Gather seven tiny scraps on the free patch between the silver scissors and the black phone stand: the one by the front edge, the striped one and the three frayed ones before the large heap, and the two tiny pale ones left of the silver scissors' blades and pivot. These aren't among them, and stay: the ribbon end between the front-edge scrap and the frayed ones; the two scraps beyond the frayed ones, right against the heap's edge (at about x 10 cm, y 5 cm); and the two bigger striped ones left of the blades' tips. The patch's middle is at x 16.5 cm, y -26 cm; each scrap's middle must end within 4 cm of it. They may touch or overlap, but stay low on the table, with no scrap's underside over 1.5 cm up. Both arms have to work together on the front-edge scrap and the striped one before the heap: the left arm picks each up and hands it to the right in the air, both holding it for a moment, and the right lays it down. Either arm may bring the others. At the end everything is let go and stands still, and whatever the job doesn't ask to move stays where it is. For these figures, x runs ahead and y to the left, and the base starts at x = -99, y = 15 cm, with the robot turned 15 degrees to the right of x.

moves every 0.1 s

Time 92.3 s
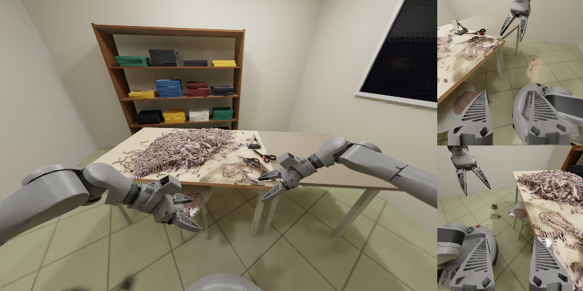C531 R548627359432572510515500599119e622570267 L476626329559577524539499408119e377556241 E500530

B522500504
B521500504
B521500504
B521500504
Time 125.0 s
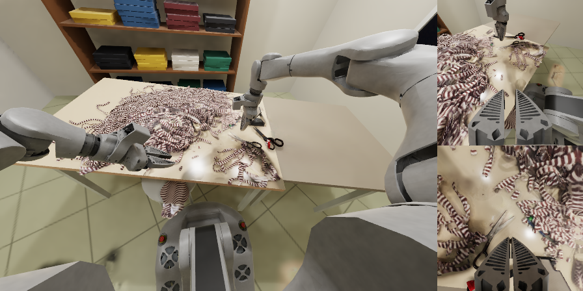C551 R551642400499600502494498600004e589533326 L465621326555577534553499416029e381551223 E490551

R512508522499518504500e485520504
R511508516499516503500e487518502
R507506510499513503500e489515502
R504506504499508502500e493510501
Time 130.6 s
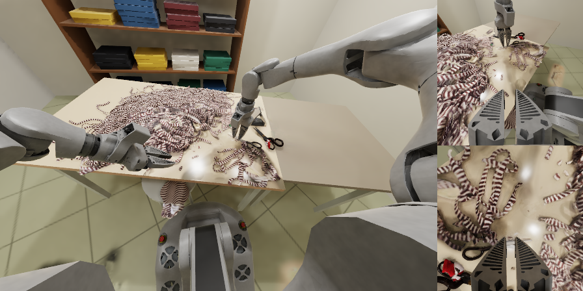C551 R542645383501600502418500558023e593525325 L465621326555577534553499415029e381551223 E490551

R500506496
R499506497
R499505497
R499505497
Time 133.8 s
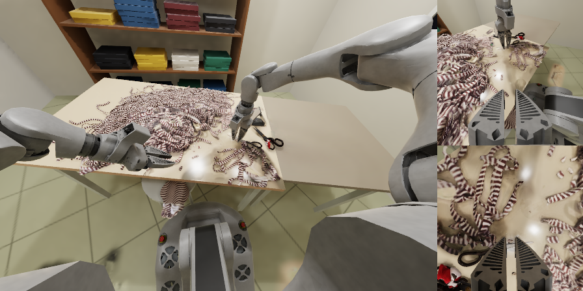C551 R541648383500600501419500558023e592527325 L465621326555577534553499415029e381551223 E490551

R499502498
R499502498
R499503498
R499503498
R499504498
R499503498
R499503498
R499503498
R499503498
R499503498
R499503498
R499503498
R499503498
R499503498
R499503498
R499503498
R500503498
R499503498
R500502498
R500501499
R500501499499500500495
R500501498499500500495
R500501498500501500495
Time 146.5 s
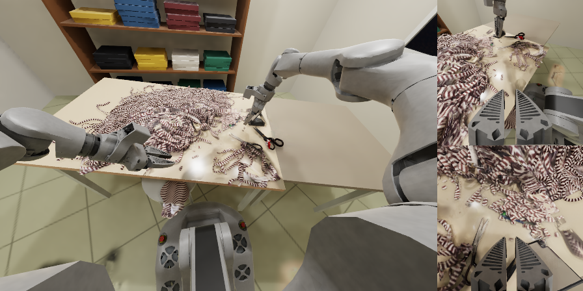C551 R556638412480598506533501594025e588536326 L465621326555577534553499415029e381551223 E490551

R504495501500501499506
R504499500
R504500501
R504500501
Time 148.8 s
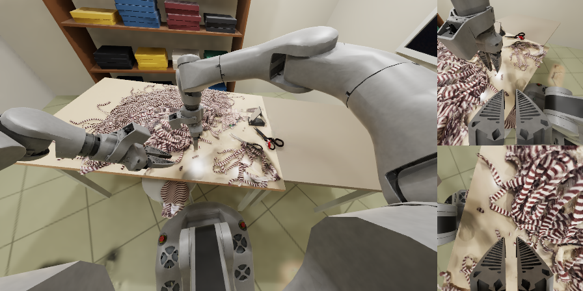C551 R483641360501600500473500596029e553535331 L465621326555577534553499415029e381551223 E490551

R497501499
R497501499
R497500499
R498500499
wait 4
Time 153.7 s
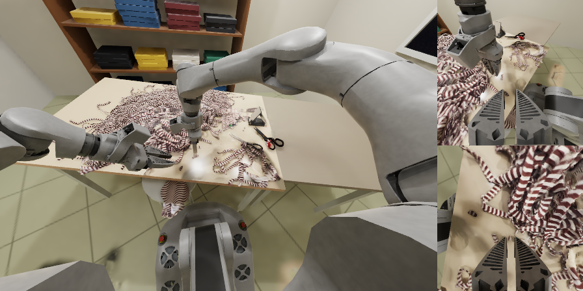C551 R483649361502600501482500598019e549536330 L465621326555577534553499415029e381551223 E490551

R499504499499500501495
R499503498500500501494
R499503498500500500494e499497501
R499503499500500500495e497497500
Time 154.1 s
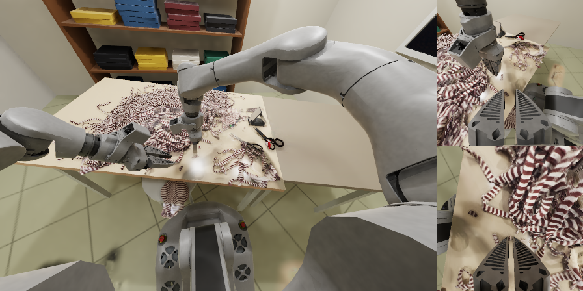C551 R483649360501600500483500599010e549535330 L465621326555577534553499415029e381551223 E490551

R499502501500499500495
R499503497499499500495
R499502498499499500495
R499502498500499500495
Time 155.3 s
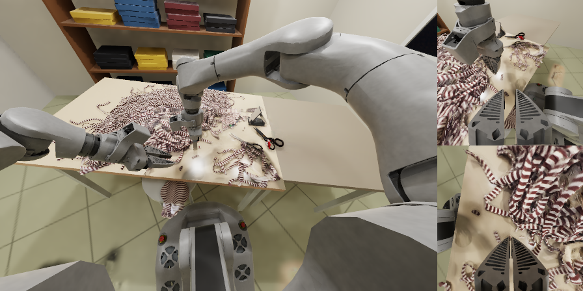C551 R484645360502600500482500598004e550532331 L465621326555577534553499415029e381551223 E490551

R497483500
R497483499e500483501
R497489499e499487501
R498496503
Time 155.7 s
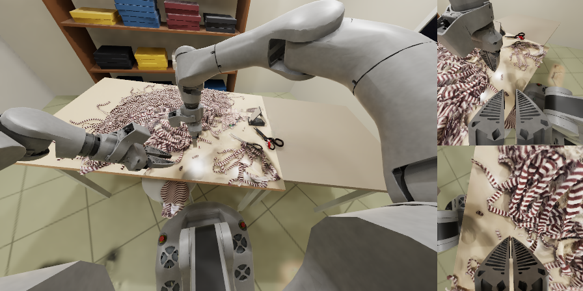C551 R483640360501600500483501598004e550527331 L465621326555577534553499415029e381551223 E490551

R498500500
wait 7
R509502508500503500500e506499501
R533504527500511502500e524497504
R565506552500523504500e547493504
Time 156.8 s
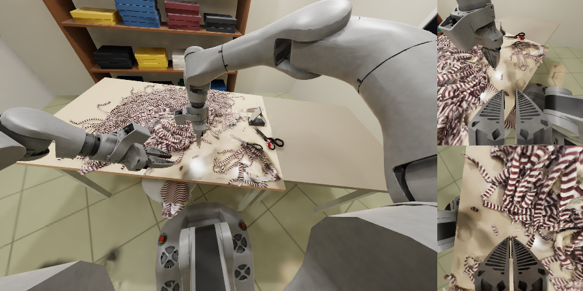C551 R492642366500600499493501600004e557526331 L465621326555577534553499416029e381551223 E490551

R592506569501532506500e564491501
R607503575503538508500e573491494
R614501569504540510500e575493486
R611500557505538510500e569495480
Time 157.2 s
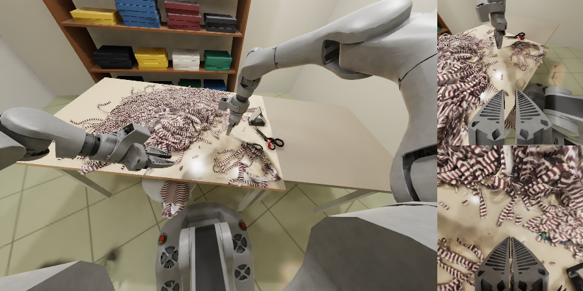C551 R534644392489599505543501590004e583523329 L465621326555577534553499415029e381551224 E490551

R594499542506532508500e556497479
R561498526505521506500e535499484
R526498511502509503500e515500493
R507498504
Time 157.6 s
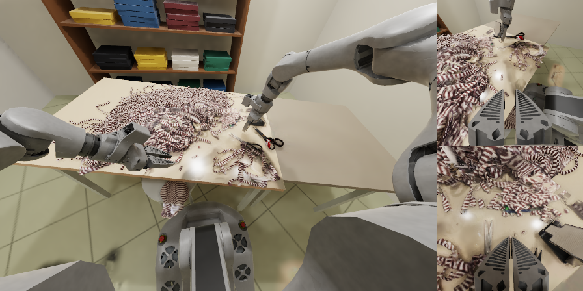C551 R554644400485598513563500577004e596523323 L465621326555577534553499415029e381551223 E490551

hold
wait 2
R501504502
R500508503
R499508501
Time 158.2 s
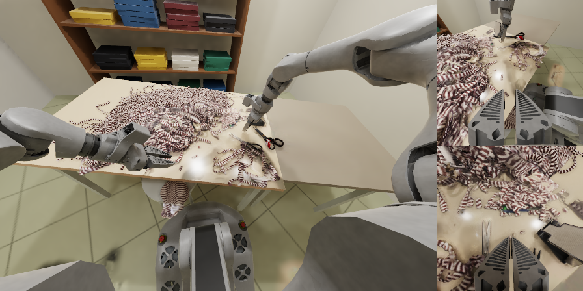C551 R555645401485598513564500577004e596523323 L465621326555577534553499415029e381551223 E490551

R498506500
R498506500
R498506500
R498505500
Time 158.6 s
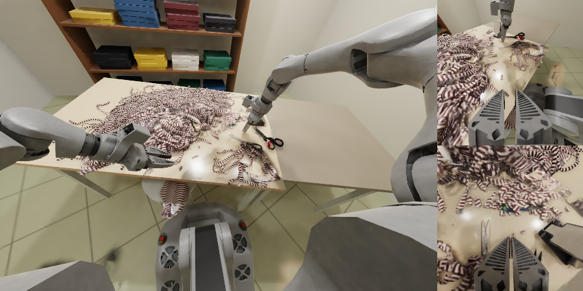C551 R555647401485598513564500577004e595524324 L465621326555577534553499415029e381551223 E490551

R498504500
R498503500
R498502501500499500514
R498502501500499500509
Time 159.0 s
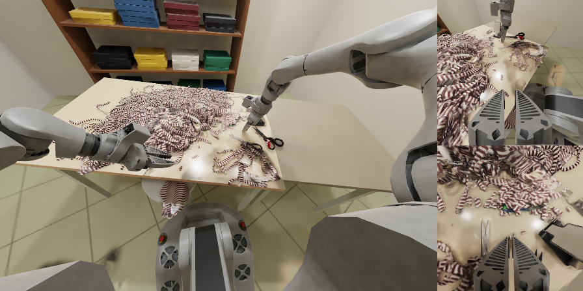C551 R555647401484598513564500577011e595525324 L465621326555577534553499415029e381551223 E490551

R498502500
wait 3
R499498500
R500495500
R500490500
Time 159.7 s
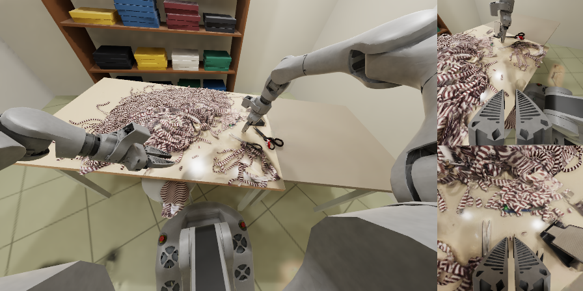C551 R554647401484598512563500577014e595524324 L465621326555577534553499415029e381551223 E490551

R501486501
R502485501
R502485501
R503490501500501499517
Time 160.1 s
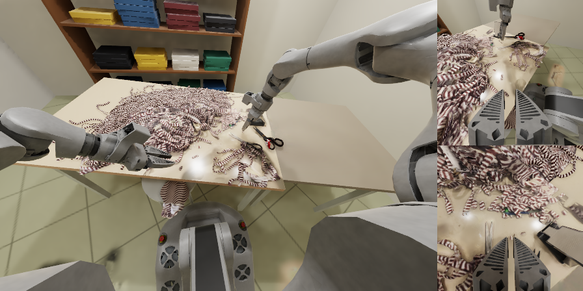C551 R554642401484598512563500577017e595522323 L465621326555577534553499415029e381551223 E490551

R503495500500501499517
R502498500500501500510
hold
hold
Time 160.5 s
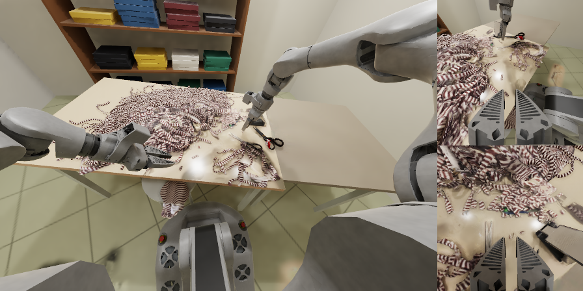C551 R555641401485598513564500577029e596521323 L465621326555577534553499415029e381551223 E490551

hold
hold
hold
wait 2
R493501498499497499500e494501503
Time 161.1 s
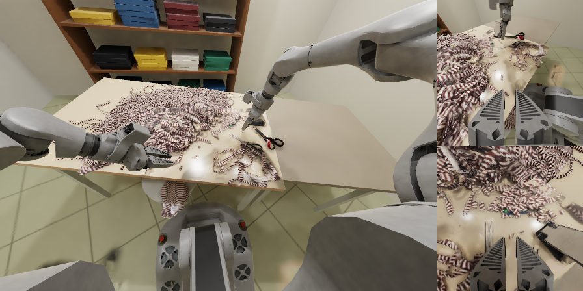C551 R554640401485598512564500577030e594521324 L465621326555577534553499415029e381551223 E490551

R472501493498489496500e480503511
R443502486497480493500e460507518
R418505474496474490500e443513521
R402507462495471489500e430519519
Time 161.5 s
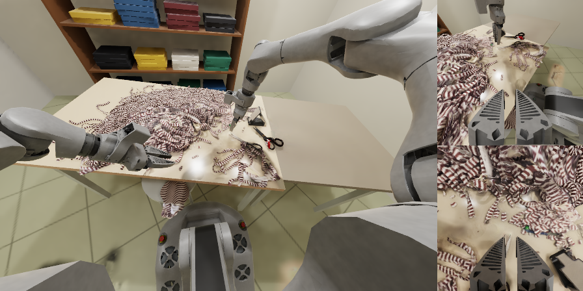C551 R529639395492600506539497592030e579524329 L465621326555577534553499415029e381551223 E490551

R394508450495471491500e424523512
R395507443496473493500e426524503
R406505441497477495500e433522496
R424503447498483497500e446519492
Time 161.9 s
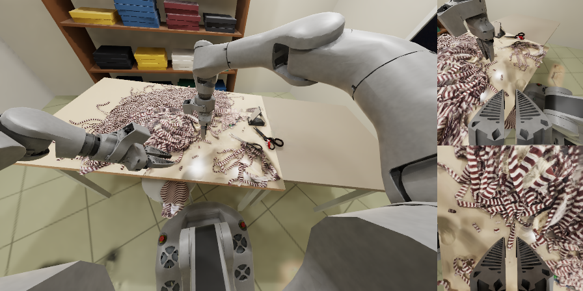C551 R490639375500600501505499600030e553531331 L465621326555577534553499416029e381551223 E490551

R452503464498490499500e466513493
R481504483499496499500e485507496
R495502496
R498501499
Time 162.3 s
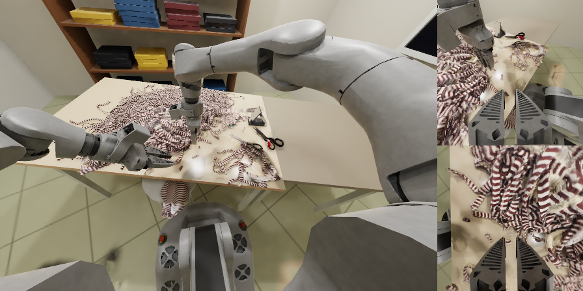C551 R482640369501600500500500600030e545534329 L465621326555577534553499415029e381551223 E490551

R498501500
R498501500
R498501500
R499501500
R499501500
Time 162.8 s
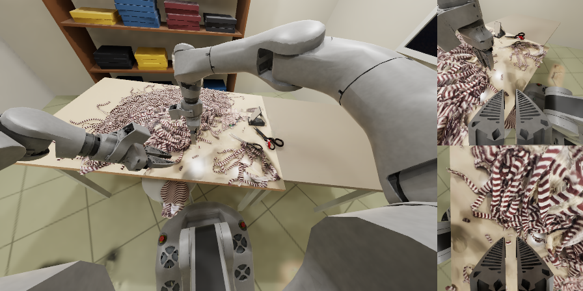C551 R482640368501600500499500600030e545534329 L465621326555577534553499415029e381551223 E490551

hold
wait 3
R500503500499500501470
R499505500499500501470
R500508500499500500489
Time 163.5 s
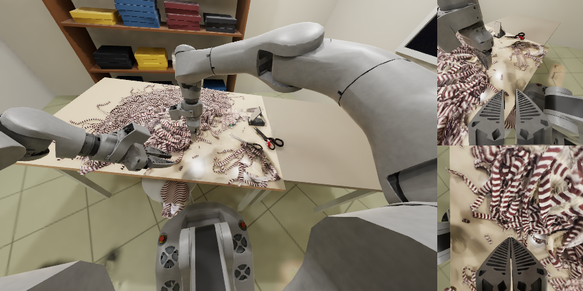C551 R482641369500600500499500600000e545535329 L465621326555577534553499415029e381551223 E490551

R500510500
R501512499
R502513499
R502511500e500499500
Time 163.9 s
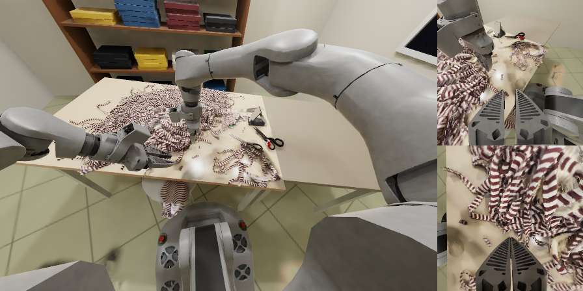C551 R481645368501600499499501600000e544537329 L465621326555577534553499415029e381551223 E490551

R502510500e500497501
R499505502
R500505501
R502505500
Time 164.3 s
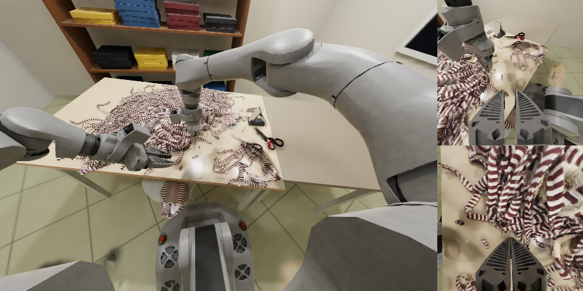C551 R481647369501600500499500600000e543537329 L465621326555577534553499415029e381551223 E490551

R502506499
R502506499
R502505499
R502505499
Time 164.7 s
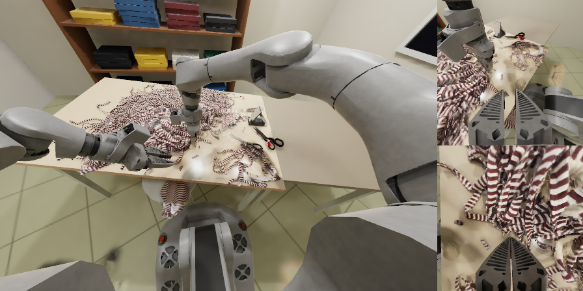C551 R481648369500600499499501600000e543537328 L465621326555577534553499415029e381551223 E490551

R502506499
R503505496
R503503494e504493503
R504502490e505492503
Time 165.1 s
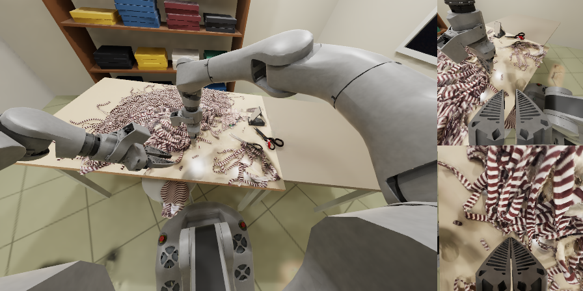C551 R481649368500600500499500600000e544537329 L465621326555577534553499415029e381551223 E490551

R504501490
R504502492
R504502492
R503502490
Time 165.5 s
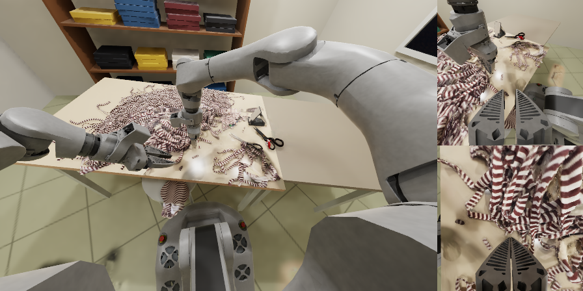C551 R482649366501600501499499600000e545536329 L465621326555577534553499415029e381551223 E490551

R503502490
R503499492
R502496494e502489502
R501490496e502484503
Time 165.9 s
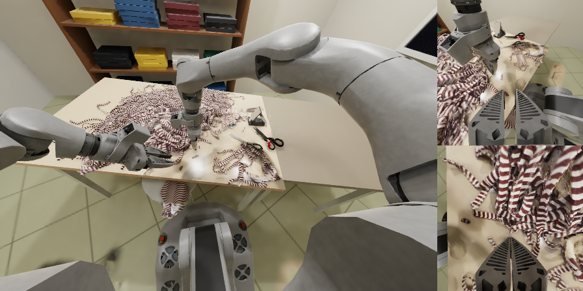C551 R482648363501600499499501600000e546534329 L465621326555577534553499415029e381551223 E490551

R500485503
R501489502
R502496499500500500531
R503498499500500500531
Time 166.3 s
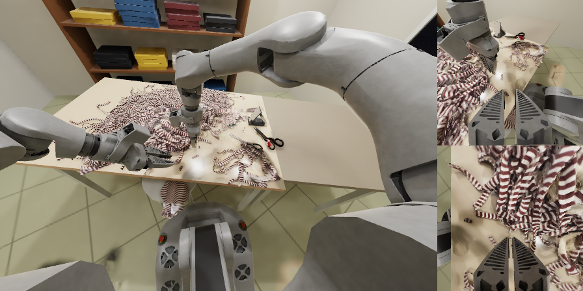C551 R482645364501600500498500600018e546531330 L465621326555577534553499415029e381551223 E490551

R502498500500501500521
hold
hold
hold
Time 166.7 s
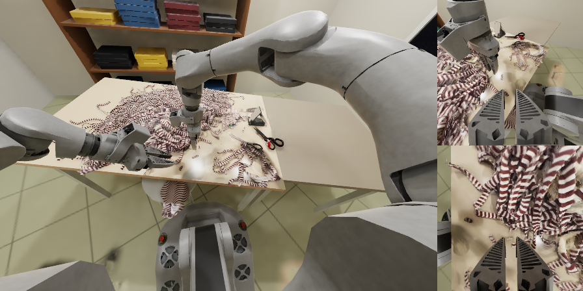C551 R483644364501600500499500600029e546531330 L465621326555577534553499415029e381551223 E490551

hold
hold
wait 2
R500502499500497500500
R500504498500494500500
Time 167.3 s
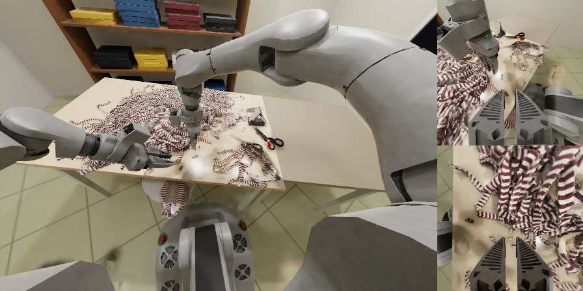C551 R482644363500600500497500600029e546530330 L465621326555577534553499415029e381551223 E490551

R502505499500493499500
R503505500500494499500
R502505500500494500500
R502505500500494500500
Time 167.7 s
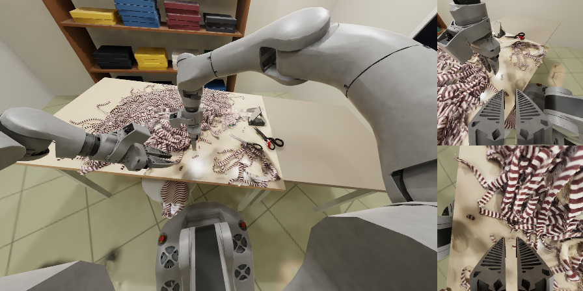C551 R482646363500600499489501599029e547529330 L465621326555577534553499415029e381551223 E490551

R502503501500497499500
R502503501
R502504502
R503505501
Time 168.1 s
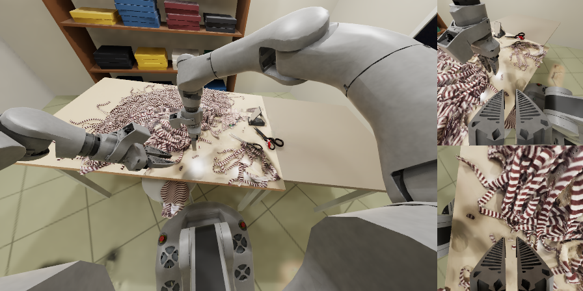C551 R482646363500600499488501599029e547529330 L465621326555577534553499415029e381551223 E490551

R503505500
R503506500
R503507500
R502507501
R502507501
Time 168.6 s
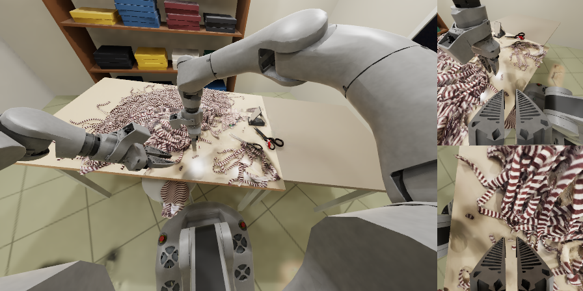C551 R482647363500600499488501599029e547530330 L465621326555577534553499415029e381551223 E490551

R502507500
R503507500
R502506501
R502505501
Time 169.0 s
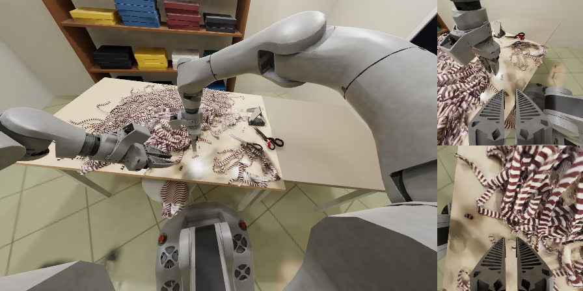C551 R482648363500600499488501599029e547531330 L465621326555577534553499415029e381551223 E490551

R502504500
R503504500
R503504500
R501503499
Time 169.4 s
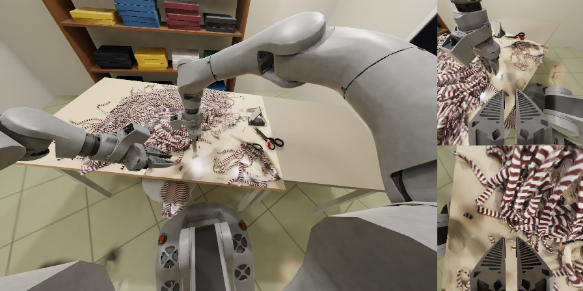C551 R483648363501600500488501599029e547531330 L465621326555577534553499415029e381551223 E490551

R501502499
hold
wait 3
R500501501
R500502501
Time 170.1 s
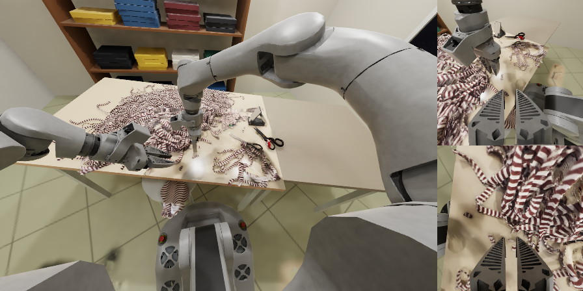C551 R483649363501600500487500599029e547531330 L465621326555577534553499415029e381551223 E490551

R500502500
R500502500
R500502500500500500495
R499503500500500500495
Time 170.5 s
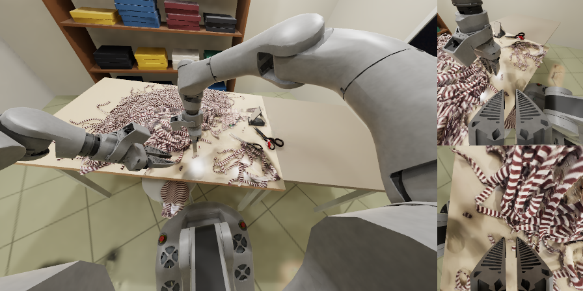C551 R483649363501600500487500599027e547531330 L465621326555577534553499415029e381551223 E490551

R500502500500500500494
R500501499500500500494
R500500499500500500495
R500498500500500500494
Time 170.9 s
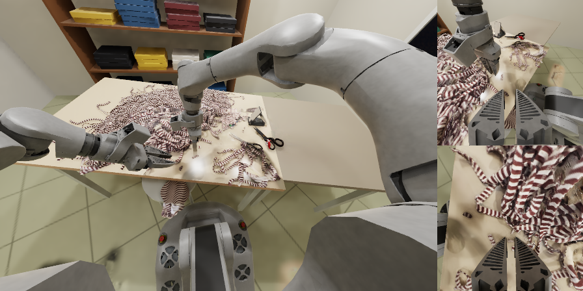C551 R483649363501600500487500599020e547531330 L465621326555577534553499415029e381551223 E490551

R500497500500500500495
R500498500500500500494
R500498501500501500494
R500498501500501501495
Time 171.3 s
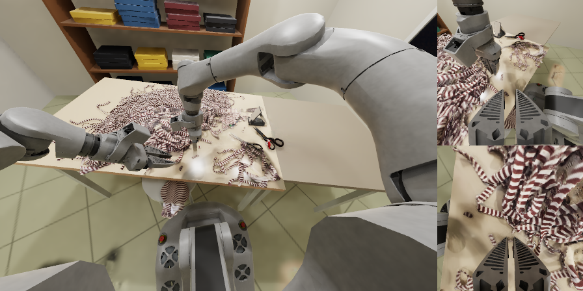C551 R483649363501600500487500599013e547531330 L465621326555577534553499415029e381551223 E490551

R499498501500501501495
R498498500499500500495
R497498500499500500495
R499497501500500500507
